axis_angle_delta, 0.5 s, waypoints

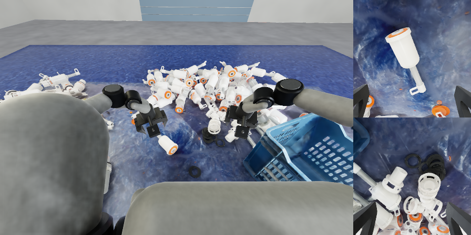R 450 -208 323, 16 -5 -99, 33 94 1, 71. L 457 159 296, 4 -15 -99, -34 93 -16, 89. Base. Camera 63 60 777, 69 -1 -72, 0 -100 0

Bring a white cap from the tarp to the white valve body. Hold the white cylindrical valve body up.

right position: 7.4 -6.1 -12.8; rotation: -0.07 -0.46 -0.89 30.6; gripper: 7.2
left position: 5.6 -2.1 -16.3; rotation: -0.41 -0.01 0.91 22.7; gripper: 8.9
base: 0.0 0.0 0.0
